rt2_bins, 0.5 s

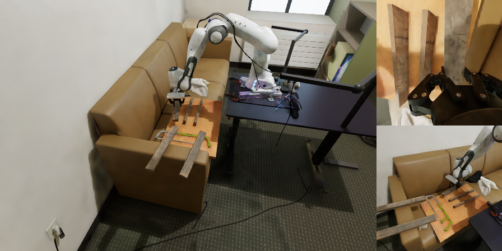R 580 92 128, -5 -2 -100, 98 19 -5, 49. Camera 151 1418 1197, 18 -71 -68, -97 -25 0

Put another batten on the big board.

0 101 128 131 127 130 197 154
